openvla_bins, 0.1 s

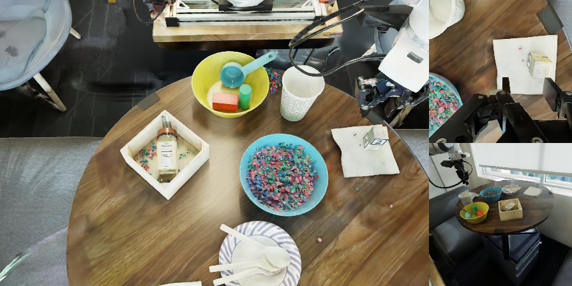R 312 -63 688, -1 46 89, 100 -2 2, 44. Camera 728, 0 -45 -89

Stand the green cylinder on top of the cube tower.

120 124 127 128 127 125 127
